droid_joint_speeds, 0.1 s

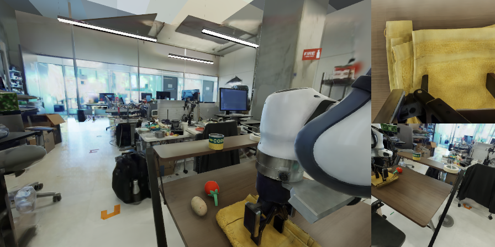R joints 19 45 -1 -116 -1 162 19, 540 171 17, -1 -1 -100, 0 100 -1, 76. Camera 361 478 340, 90 -39 -18, -40 -92 3

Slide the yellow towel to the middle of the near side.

[-0.23, -0.05, -0.01, -0.12, -0.02, 0.09, -0.18, 0.15]
